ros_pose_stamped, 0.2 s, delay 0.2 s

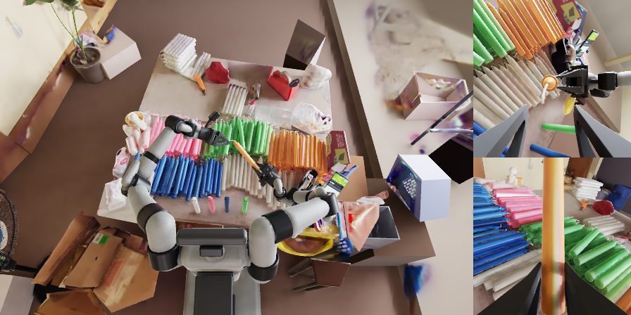R 441 -163 193, 72 67 -20, 70 -69 20, 22. L 501 -20 320, -1 -85 -53, -62 -41 67, 47. Camera -158 -49 1376, 48 -2 -88, 0 -100 2
right_pose: {position: {x: 0.4410, y: -0.1633, z: 0.1930}, orientation: {x: -0.686, y: -0.357, z: -0.611, w: 0.170}}
right_gripper: {position: 0.0220}
left_pose: {position: {x: 0.5005, y: -0.0196, z: 0.3198}, orientation: {x: 0.825, y: -0.290, z: 0.156, w: 0.459}}
left_gripper: {position: 0.0466}

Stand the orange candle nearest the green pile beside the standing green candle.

right_pose: {position: {x: 0.4327, y: -0.1617, z: 0.1931}, orientation: {x: -0.670, y: -0.379, z: -0.614, w: 0.173}}
right_gripper: {position: 0.0116}
left_pose: {position: {x: 0.5060, y: -0.0183, z: 0.3296}, orientation: {x: 0.822, y: -0.276, z: 0.155, w: 0.473}}
left_gripper: {position: 0.0480}
